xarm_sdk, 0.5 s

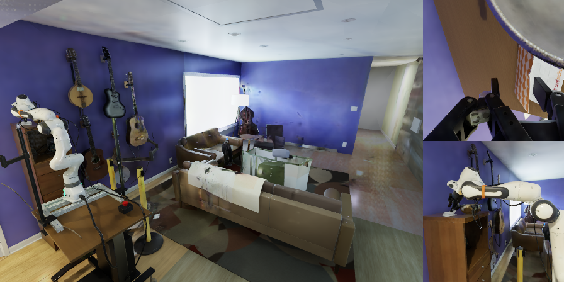R 737 62 655, 70 -8 -71, -68 20 -70, 44. Camera -2014 610 1016, 56 -78 -28, -81 -58 0
arm.set_servo_cartesian([737.4, 62.4, 654.9, -135.1, 4.9, -101.3])
arm.set_gripper_position(431)

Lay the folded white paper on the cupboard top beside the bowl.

arm.set_servo_cartesian([654.5, 61.6, 704.3, -135.8, 4.5, -101.7])
arm.set_gripper_position(849)
